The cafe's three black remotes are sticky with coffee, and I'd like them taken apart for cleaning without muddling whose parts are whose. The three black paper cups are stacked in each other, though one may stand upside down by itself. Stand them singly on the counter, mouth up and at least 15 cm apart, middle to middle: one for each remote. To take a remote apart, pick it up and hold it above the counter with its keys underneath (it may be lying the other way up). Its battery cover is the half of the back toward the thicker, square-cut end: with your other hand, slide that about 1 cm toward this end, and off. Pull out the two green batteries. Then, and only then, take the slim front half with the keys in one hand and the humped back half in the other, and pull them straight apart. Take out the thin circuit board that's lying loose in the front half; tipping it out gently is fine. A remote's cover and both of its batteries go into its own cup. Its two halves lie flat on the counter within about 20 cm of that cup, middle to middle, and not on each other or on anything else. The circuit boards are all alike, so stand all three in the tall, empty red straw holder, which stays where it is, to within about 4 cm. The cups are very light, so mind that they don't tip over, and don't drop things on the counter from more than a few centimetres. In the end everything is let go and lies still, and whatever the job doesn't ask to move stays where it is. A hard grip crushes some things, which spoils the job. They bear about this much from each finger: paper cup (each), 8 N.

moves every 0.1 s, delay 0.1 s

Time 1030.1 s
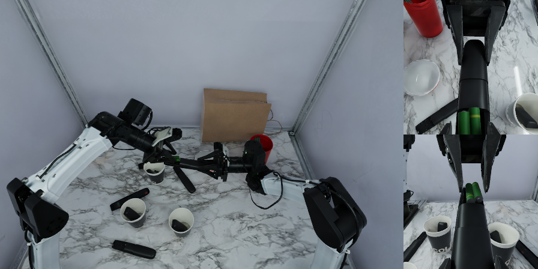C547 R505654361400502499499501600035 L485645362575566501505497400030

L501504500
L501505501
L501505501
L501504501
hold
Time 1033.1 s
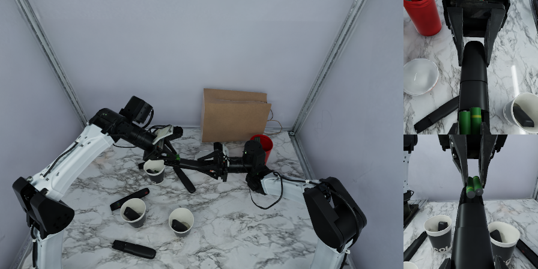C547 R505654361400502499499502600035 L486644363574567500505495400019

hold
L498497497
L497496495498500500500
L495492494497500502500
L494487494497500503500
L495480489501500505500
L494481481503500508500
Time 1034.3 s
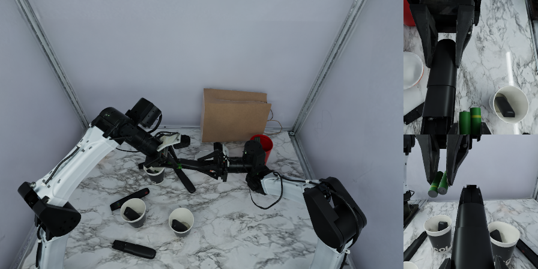C547 R505654361400502499499502600035 L488646348560580494502492400019

L502532463511497517500
L506543464511498519500
L509553465510498520500
L512562476510498518500
L515567486510498516500
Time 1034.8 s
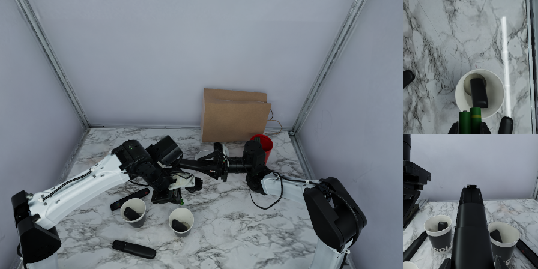C547 R505654361400502499499502600035 L492669326535594494497495400019

L514563499509498509500
L515562507507497503500
L509555510505497502500
L505546510504497502500
L504531508504498501500
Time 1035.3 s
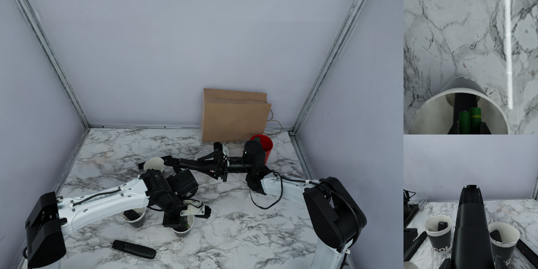C547 R505654361400502499499502600035 L495689324528596495496496400019

L500525506504498502500
L498517505503498502500
L497512505503498502500
L497509504503498502500
L496508503503498503500
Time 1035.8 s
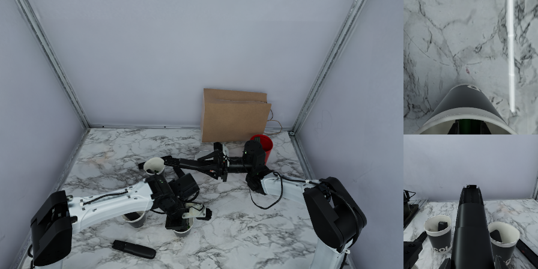C547 R505654361400502499499502600035 L496693325529596496497497400019

L496508503503498503500
L496508503503498503500
L496507503503499503500
L497505502
L499502501
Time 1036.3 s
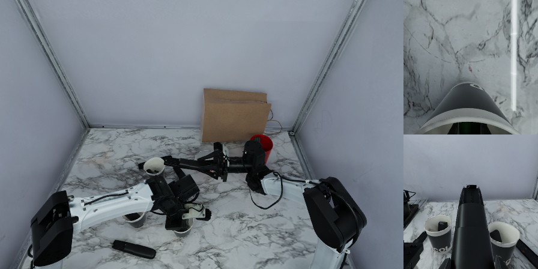C547 R505654361400502499499502600035 L494695325526596498498499400019

hold
hold
hold
hold
L500500500499500500514
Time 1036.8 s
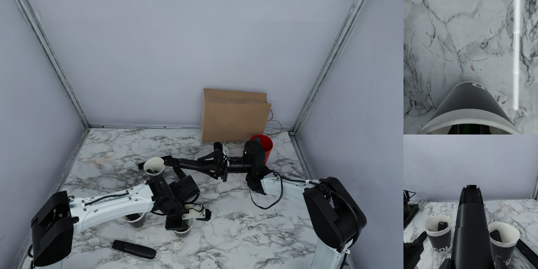C547 R505654361400502499499502600035 L494695325526597499498500400020

L500500500499500500508
L500500499499500500505
hold
hold
hold
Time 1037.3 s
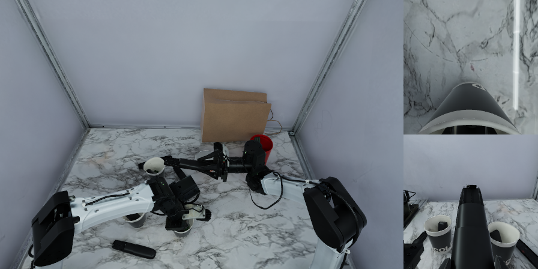C547 R505654361400502499499502600035 L494695325525597499498500400027

hold
L493484496498500501500
L486468493496501503500
L490444496497502495500
L498421500499503485500
L495420507501503471528
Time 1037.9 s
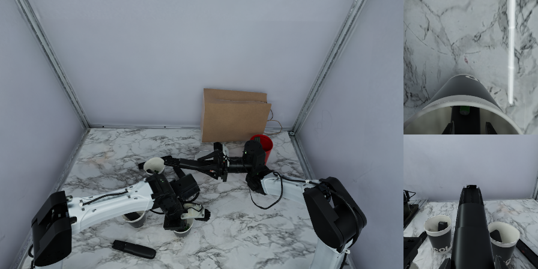C547 R505654361400502499499502600035 L493689324525597495498496400027

L489424514503504462528
L477439519503504456518
L473452522503506454500
L474461531504507451500
L475462539506507449500
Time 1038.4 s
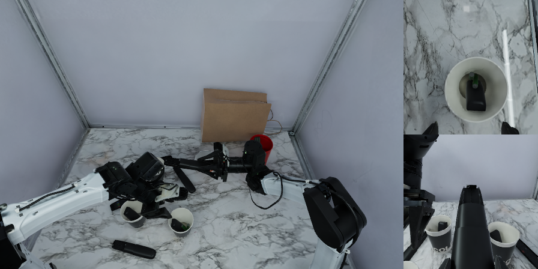C547 R505654361400502499499502600035 L480672331563578496501494400054

L483463547507506450500
L489464550509505452500
L501465543509505458500
L507473537508505464500
L511478528505505470500
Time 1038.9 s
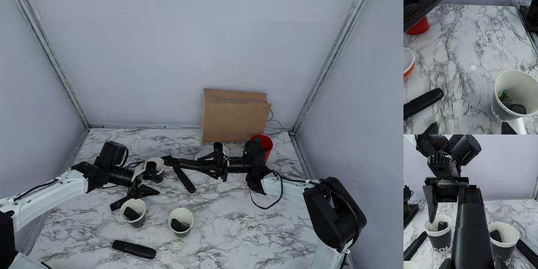C547 R505654361400502499499502600035 L473667350591540501503496400054

L512477524505504474500
L511475520505503477500
L510474517505502479500
L509475514504501480500
L509476512504501481500
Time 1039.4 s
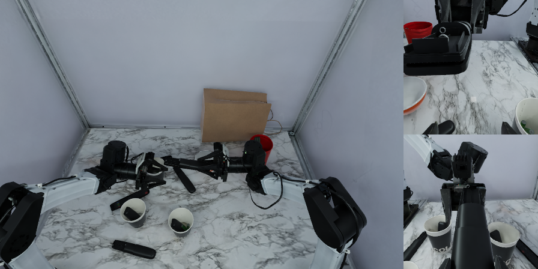C547 R505654361400502499499502600035 L478665358599517501502495400054

L509478509503500483500
L511479507502500484500
L514480503500500487500
L518481502499500491500
L521478500499500494500
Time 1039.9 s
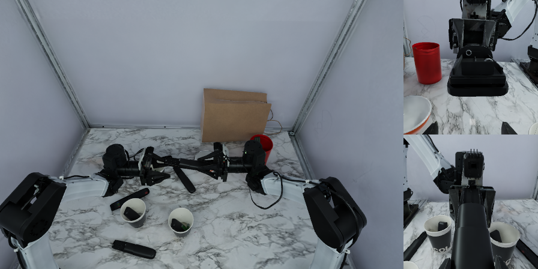C547 R505654361400502499499502600035 L483663360600502500500490401054

L522473503501499497500
L519469506504498497500
L515470506505497497500
L509478505504497497500
L504482505503497498500
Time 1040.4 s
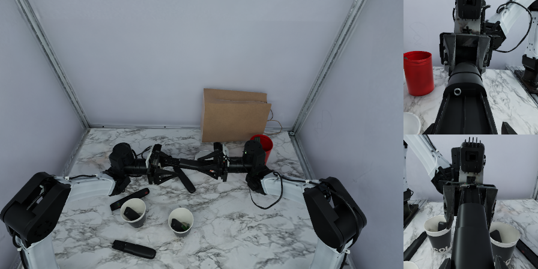C547 R505654361400502499499502600035 L489658360600501498498490400054

L502483505504497498500
L501483506504497498500
L501483505504497498500
L501483505504497497500
L501484504504498497500
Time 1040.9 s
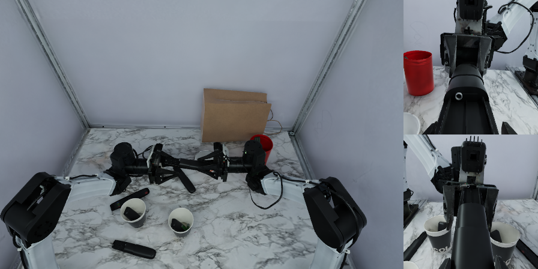C547 R505654361400502499499502600035 L489657361600500500500490400054

L500487502504498498500
L500488500504499498500
L500490499503500499500
L500492498
L500495498
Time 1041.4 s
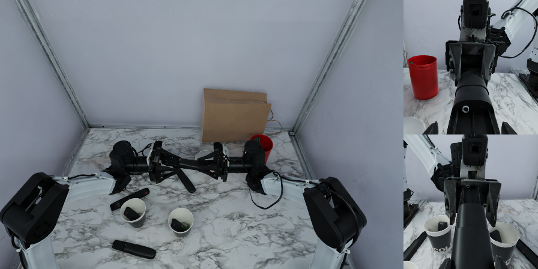C547 R505654361400502499499502600035 L489654362600499501501492400054

hold
L500503499
L500504499
L500503499
L500504499
L500504500
L500503500
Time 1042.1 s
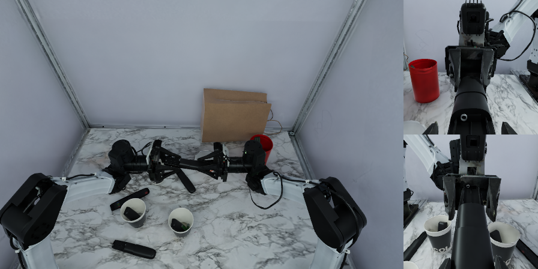C547 R505654361400502499499502600035 L489653362600499501501494400054

L500503500
L500503500
L500503500
L500503500
L500502500
L500502500
L500502500
hold
L500502500500500500460
L500502500500500500460
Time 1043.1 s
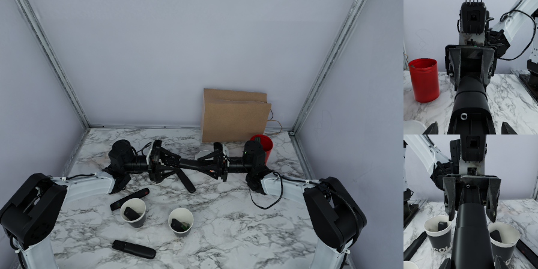C547 R505654361400502499499502600035 L489653362600499501501493400038

L500502500500500500461
L500502500500500500466
L500502500500500500466
L500502500500500500466
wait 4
R500500500500500500517
R500500500500500500517
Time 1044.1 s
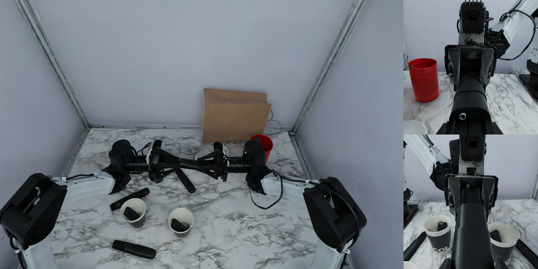C547 R505654361400502500500502600035 L489653361600499501501493400035

R500500500500500500517
hold
hold
hold
hold
R499507499497500495500
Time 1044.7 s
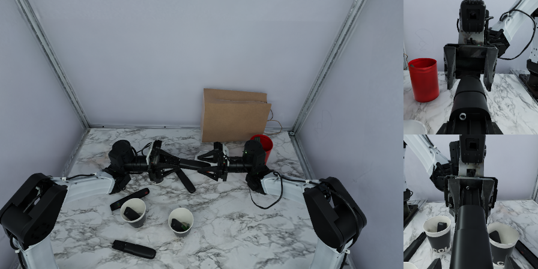C547 R505654361400502500500501600051 L489653361600499501501493400035

R497513499495500490500
R494511498496499487500
R492507496497499486500
R490500494499498488500
R490496492500498489500
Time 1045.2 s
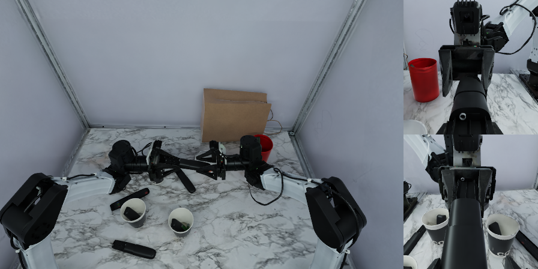C547 R503656363401513499500505600051 L489653362600499501501493400035

R493494491501499492500
R495493492502499493500
R496492492502499495500
R496487493504499497500
R496487492504499499500
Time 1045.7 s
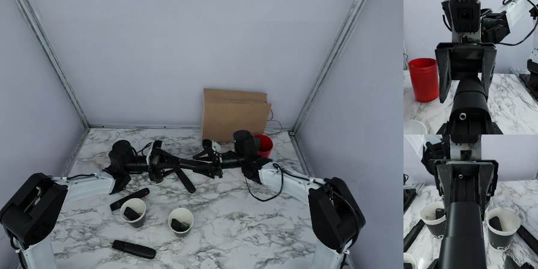C547 R500656363402520499499504600051 L489653362600499501501494400035

R498490492503499499500
R499490492
R499490492
R499488493
R499488493503499501500
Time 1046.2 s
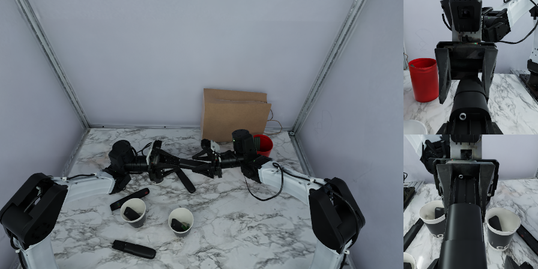C547 R500656363402522499499504600051 L489653362600499501501494400035

R499488493503499501500
R499490495
R500495497
hold
R500504501
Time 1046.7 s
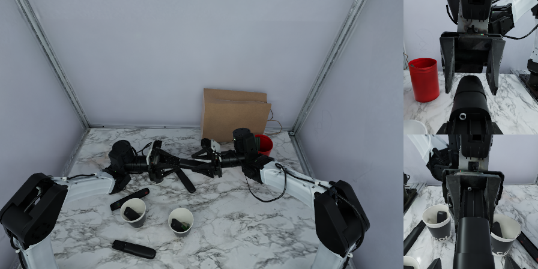C547 R500652361402521498498500600051 L489653362600499501501494400035

R500504501
R500504501
R500504501
R500503501
R500503501
R500503501
R500503501
R500503501
R500504501
R499505501
R499505501499500500460
R500505501499500500460
R500505501499500500462
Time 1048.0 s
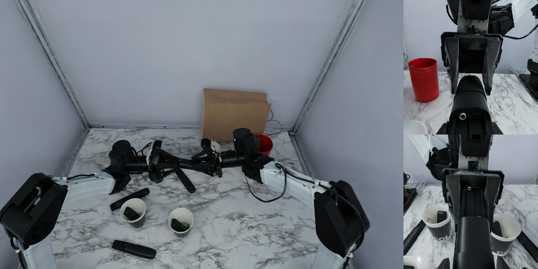C547 R500652361402521499499500600033 L489653361600499501501494400035

R500505500499499500468
R499505500499499500468
R499505500499499500468
R500505500
R500504500
R500503500
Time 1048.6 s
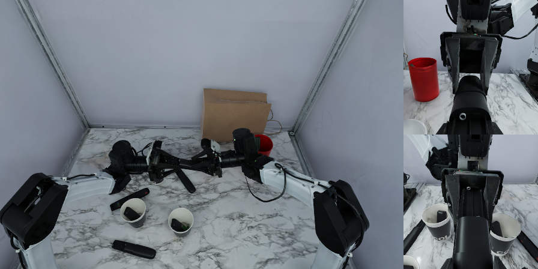C547 R500653361402521498498501600033 L489654362600499501501493400035

R500503499 L500498500
R500502499 L500498500
R500502499 L500497500
R500502499 L500497500
R500502499 L500498500
R500502499 L500497500
R500502499 L500497500
R500502499 L500497500
L500497500
L500497500
L500497500
R500501499499500500514 L500497500
R500501499499500500507 L500497500
R500501499499500500506 L500497500
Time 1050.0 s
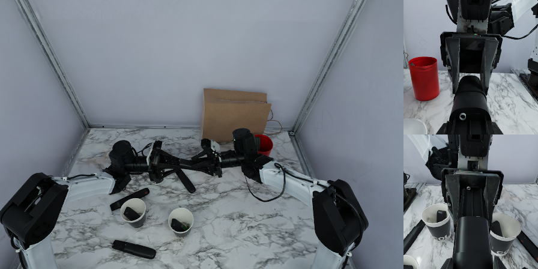C547 R500653361402521498498501600042 L489654361600499501500493400035

L500497501
R500496500 L500497501
R500496500 L500498501
R500496500 L500498501
R500497500
R500499500
R500499500501501500461
R499498500501501500461
